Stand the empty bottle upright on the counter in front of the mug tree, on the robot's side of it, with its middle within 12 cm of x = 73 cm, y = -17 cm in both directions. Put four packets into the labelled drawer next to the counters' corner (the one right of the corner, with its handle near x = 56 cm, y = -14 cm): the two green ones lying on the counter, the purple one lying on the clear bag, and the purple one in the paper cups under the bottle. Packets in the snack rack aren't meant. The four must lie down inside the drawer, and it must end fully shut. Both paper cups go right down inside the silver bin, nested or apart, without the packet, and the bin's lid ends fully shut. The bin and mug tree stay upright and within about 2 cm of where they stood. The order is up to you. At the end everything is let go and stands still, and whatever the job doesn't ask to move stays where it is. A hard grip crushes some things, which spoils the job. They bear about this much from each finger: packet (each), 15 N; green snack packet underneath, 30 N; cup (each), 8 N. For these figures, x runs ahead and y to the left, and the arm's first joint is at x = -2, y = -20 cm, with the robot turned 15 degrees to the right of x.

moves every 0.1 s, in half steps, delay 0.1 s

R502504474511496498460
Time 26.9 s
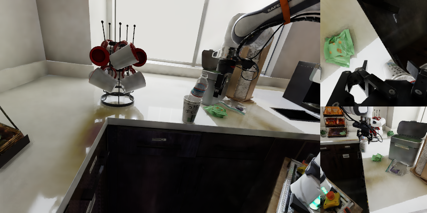C524 R574559418494599489449487415089e650448339

R506508448524490496460
R506514402544482494460
R509514361562478492460
R484526346571474490465
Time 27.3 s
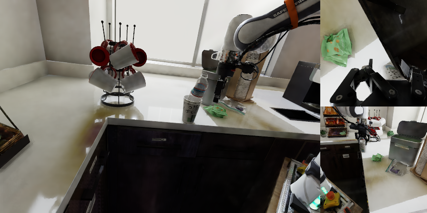C524 R572563409498600503457502410058e653448333

R463538351575472493475
R434556385570472493484
R409572419563474493493
R387582451555478492500
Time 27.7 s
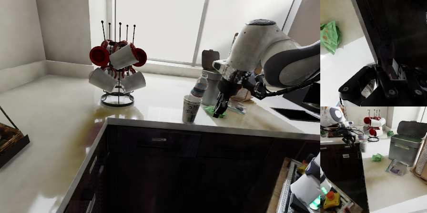C524 R563569387500592540473538412033e654450321

R367592468545480491500
R348602476538480491500
R334608477533482492500
R328618486530486491500
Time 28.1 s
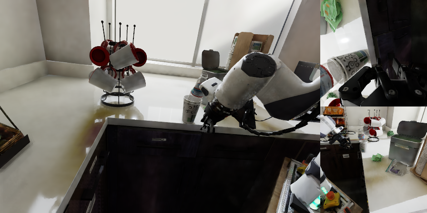C524 R548581382498576565490565424032e634451331

R329632491527490494500
R348666497522494490500
R375698501519496485500
R405692509518498483500
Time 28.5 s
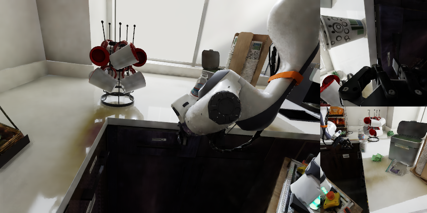C524 R525593382493564577498577436032e609463356

R421658520520500486500
R441592521514502493500
R458538517512502499500
R470500513508502502500
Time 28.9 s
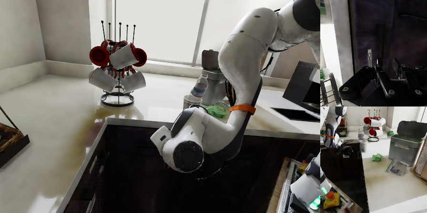C524 R518615383497560580504580440032e590482366

R479482512509500503500
R486480512508500502500
R492484510508500502500
R495488506
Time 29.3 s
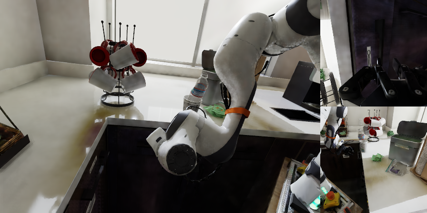C524 R516614384497559581503581441032e588484366

R496492505
R498496504
hold
hold
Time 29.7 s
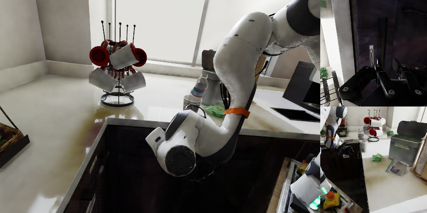C524 R515613385497557582503582443032e588484365

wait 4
R497512517
R494526533
R490542553
R485558563
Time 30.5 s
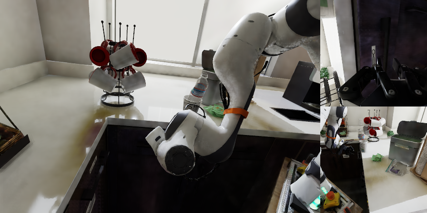C524 R515613389497555583503583445032e587485366

R483570560493500500500
R481574557491500501500
R485560535491500501500
R489544515491500501500
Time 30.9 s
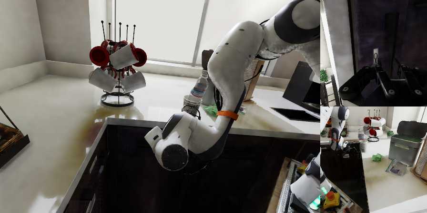C524 R513620398496555583503583445032e586489368

R492530510493500500468
R494522502493500500468
R495518496493500500471
R494512502496500501480
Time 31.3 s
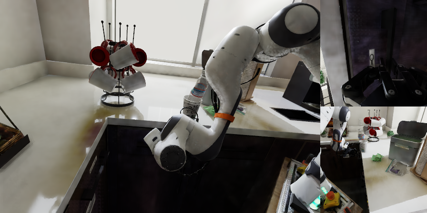C524 R513623398496556583503583444013e585491370

R495506506496500501487
R495506506496500501487
R495506506496500501487
R495506506
R495506506
R495506506
R495506506
R495506506
R495506506
R495506506
R495506506
R495506506
R495506506
R495506482
R497506456
R499506416
R500506376
R502506339
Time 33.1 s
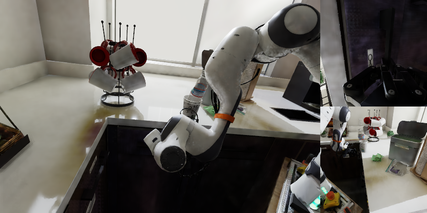C524 R513623396497556583503583444013e584491368

R502506315
R503504306
R503504309
R502504319
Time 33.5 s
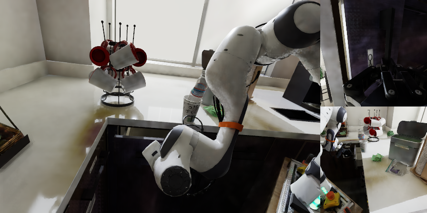C524 R514623374497556582503583444013e580492360

R502504329
R500504337
R501504342
R501504342
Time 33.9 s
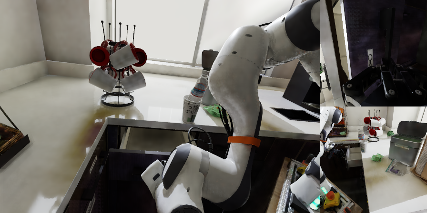C524 R515623353495557582503582443013e576494350

R502504339
R501504352
R501504366
R498504405
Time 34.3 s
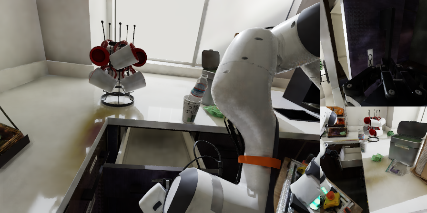C524 R516623334495557582503582443013e574497341

R497504439
R497502468499504498522
R496502483499504498522
R495502486499504498521
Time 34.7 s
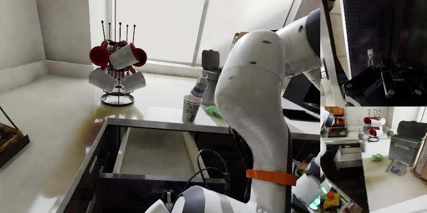C524 R515623328495557582502582443022e573499337

R505504489498502497513
R513504491
R517502496
R513498498
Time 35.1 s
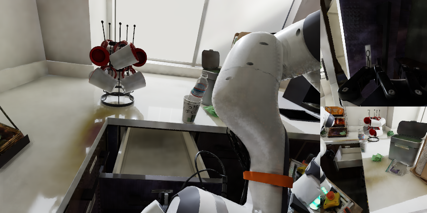C524 R514624326496558581501581442035e572501337

R508496502
R505494504
R503494505
R503494505
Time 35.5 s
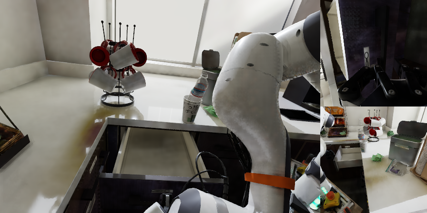C524 R515624326497558581502581442035e572501336

R502494503
R502494503
R501494502
R501494502
R501494502
R501494502
R501496502
hold
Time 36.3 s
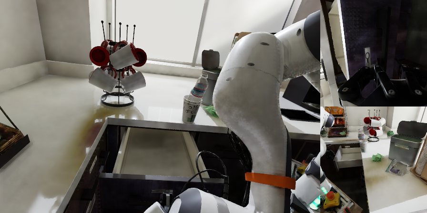C524 R515624326497558581503582442035e572500336

hold
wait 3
R499488481
R501472458
R506426462493500500500
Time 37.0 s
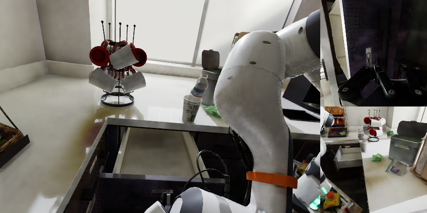C524 R516623325497558581503581442035e573498337

R511386473488500501500
R518344509481500501500
R527318547474498501500
R533308577467496501500
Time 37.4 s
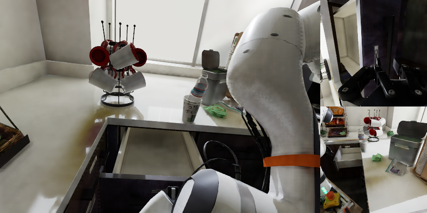C524 R518605321499565576502576435035e582485340

R538310595467496501500
R544312610467500508526
R546320609469506514526
R536366584479504515523
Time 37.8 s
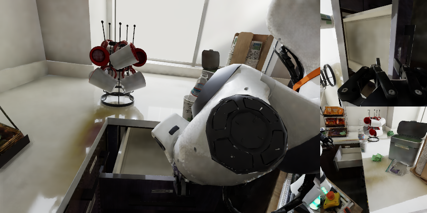C524 R522579333502581559500559419046e606462344

R533372587485506517514
R524400564492504517505
R523376576486508522500
R523350598481514525500
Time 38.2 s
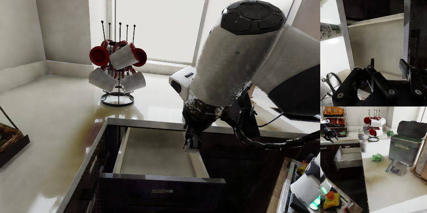C524 R528565343502587549492549413061e631451330

R523322620474516530500
R525306628471518532500
R530312625467518533500
R539340624463518528500
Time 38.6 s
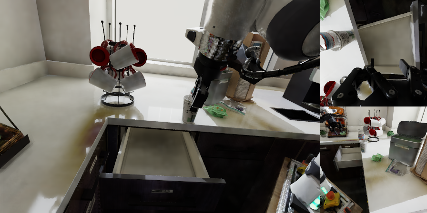C524 R532539363494594535474532409061e649450316

R546364624463518523500
R547402625473510514500
R546432628485504506500
R550472630492498498500
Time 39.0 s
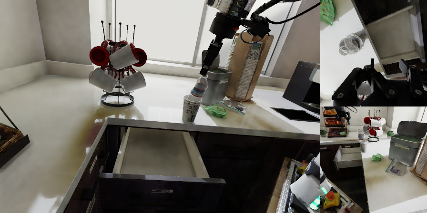C524 R542522384486597522464515408061e658451315

R552498634495498496500
R546510621497496495500
R538516609
R519514574
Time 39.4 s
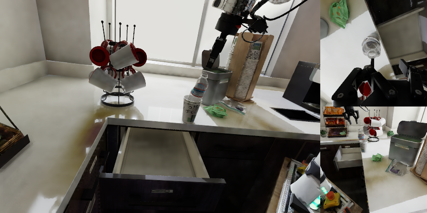C524 R551521401486597519463512408061e658450317

R500508546
R489504527
R485500520506496498500
R485498520506498498500
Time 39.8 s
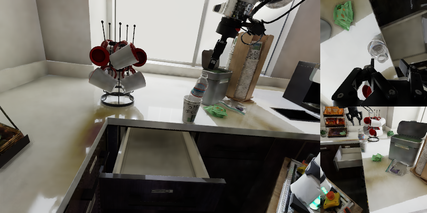C524 R553522404487598517464512408061e657450319

R486498519506498498500
R488500518
R490500514
R492498510
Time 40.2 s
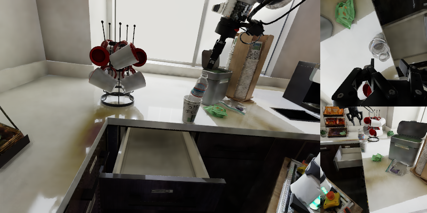C524 R552523406487597520465514407061e656450320

R495498506
R498496504
hold
hold
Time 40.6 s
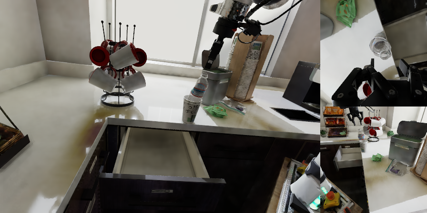C524 R551522407487597520465514407061e655450321

R504500499
R505500497
R505500497
R505500497
R505500497
R505500497
R505500497
R500524500
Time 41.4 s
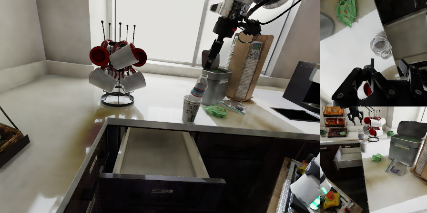C524 R551522407487597520465514408061e655449321

R498548504
R493572507
R487586513
R487566513
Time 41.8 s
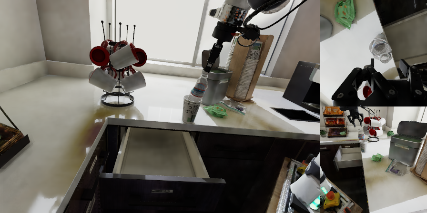C524 R551529407488597519464514408061e654449322

R489542512
R491518508
R493506507
R493504505
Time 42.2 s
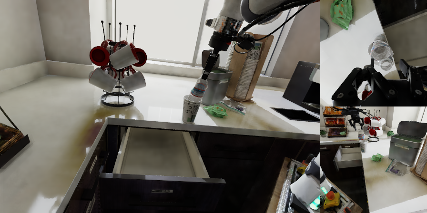C524 R551534408488598519465514408061e652449324

R493504505
R495504503
R497506502
R498504501
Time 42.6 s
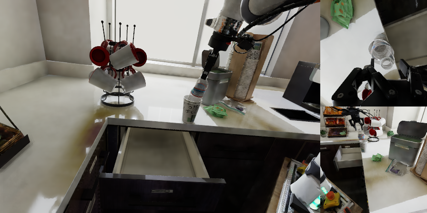C524 R550534409487597520465514408061e652449324

hold
hold
hold
hold
R499500498500500500460
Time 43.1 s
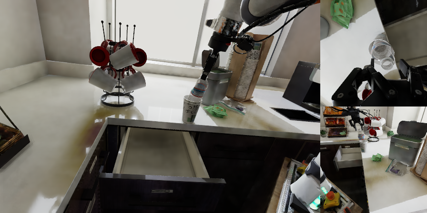C524 R550534409487597520465514408061e652449324

R499500498500500500460
R499500498500500500460
R500500500500500500460
R500500500500500500462
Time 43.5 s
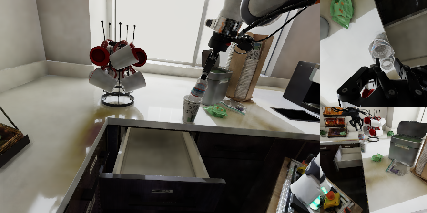C524 R550534409487597520464514408029e652449324

R500500500500500500471
R500500500500500500480
R500500500500500500485
R500480500500500500485
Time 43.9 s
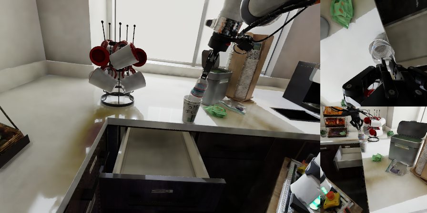C524 R550534409487597520464515408016e652449324

R500460500500500500485
R499434498495500496490
R503414498490500492490
R507390495478500486490
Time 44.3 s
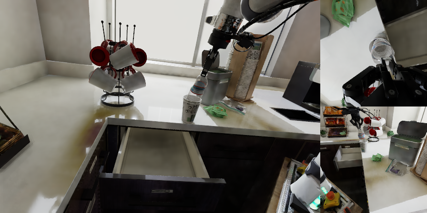C524 R549529409488597520464514408016e652449324

R507374495466498479490
R502384496464498479490
R492402498464496483490
R486442500470494489490
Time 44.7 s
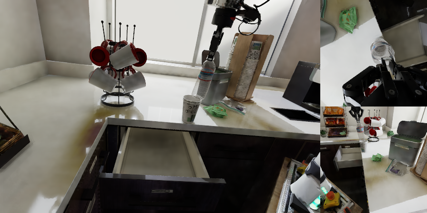C524 R552512408498599510462508408016e649448328

R483470497477492494490
R488486493483492497490
R492490488486492500490
R497488485488492501490
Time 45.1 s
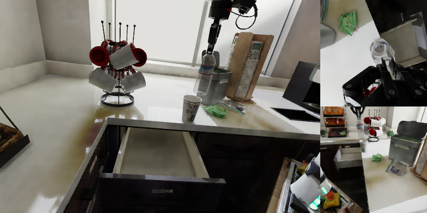C524 R550510410501600505462505408016e645448334

R500488483489492502490
R501488487491492501490
R500492493494496502490
hold
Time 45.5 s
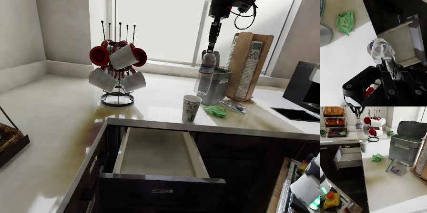C524 R550508408500600500465500406016e644448334

hold
R498504501
R500504500
hold
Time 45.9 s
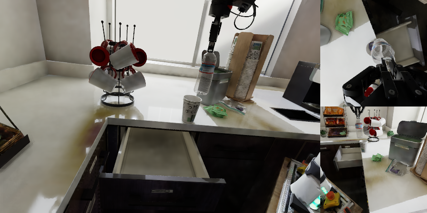C524 R550508408500600499466499406016e644448335

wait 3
R476500511503498501490
R451502524503496501490
R403504549502492499490
R361508573502488499490
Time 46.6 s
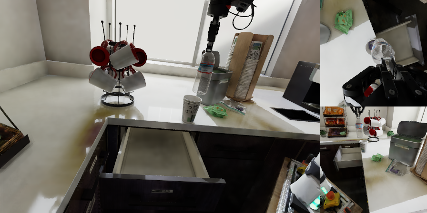C524 R546508409499600499467499406016e640449339

R325516595503486498490
R307526608502484496490
R308552609501484494490
R316574606499486496490
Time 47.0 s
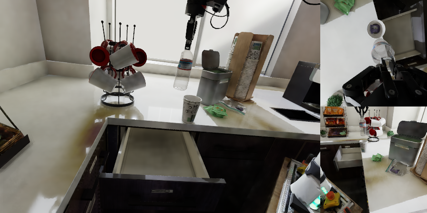C524 R522511420498600500476499403016e624455355

R341608594501488497490
R367630581501490497490
R404634561503492498490
R429626548504494499490
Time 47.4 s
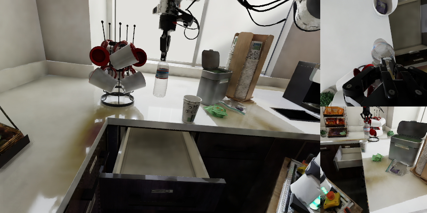C524 R502530430501600497481497402016e605469370

R455598533507496503490
R475572524508496502490
R488550518509498503490
R497540514510498500490
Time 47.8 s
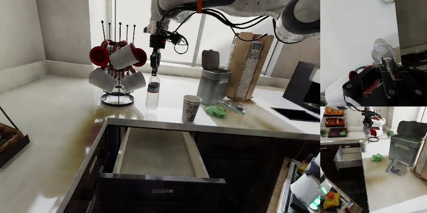C524 R497545433501600496481496402016e600477374

R501524512510498500490
R502512511510498500490
R502504511508498502540
R502500511508498502540
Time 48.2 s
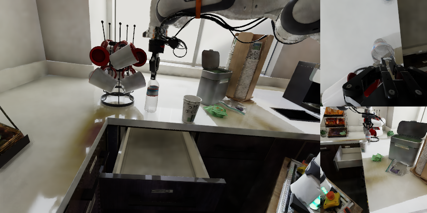C524 R496549433500600496482496402017e599477374

R502498511508498502540
R504498509508498502535
R506498505507498500526
R508496502504498499517
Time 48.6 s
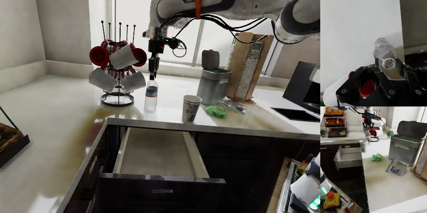C524 R496549435500600499482499402052e600477374

R507494500502500499508
R506494498
R503496501
hold
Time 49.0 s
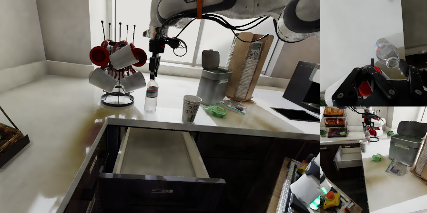C524 R497548434500600500483500402060e600476374

hold
hold
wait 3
R499478498500500500529
R499454498500500500529
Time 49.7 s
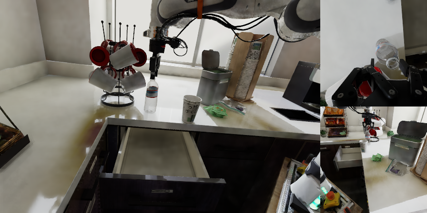C524 R497548435500600500482500402063e601475373

R515442483509486492526
R532436466518474483517
R553456442530456472509
R569478424538446464500
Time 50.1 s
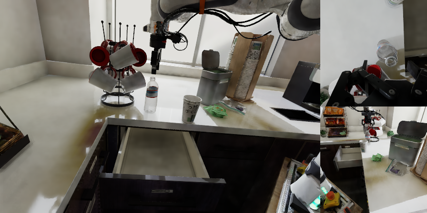C524 R499541433504600508492508401089e602472369

R583500412542438459500
R590510412545436460500
R592522418546434461500
R595532423545432462500
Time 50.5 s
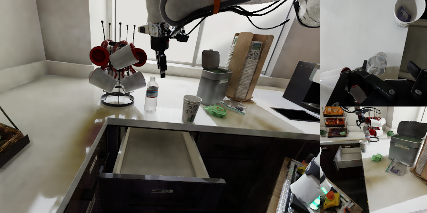C524 R508542421519592533526528408089e607463359

R594544429543436456500
R591552431540442449500
R583564436538448442500
R575574439536454436500
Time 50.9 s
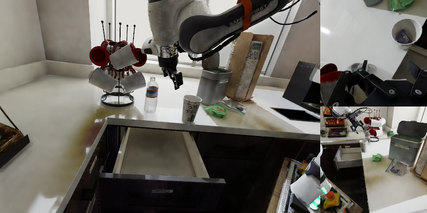C524 R520550411526576559560535428089e612458350

R570582447538460431500
R563590450538462431500
R553598454539464430500
R547604456539464430500
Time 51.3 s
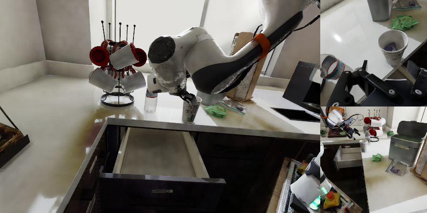C524 R532563403535552578584520449089e607460346

R536592461534470440500
R527578465529474451500
R510546479521484471500
R499518491513492487500
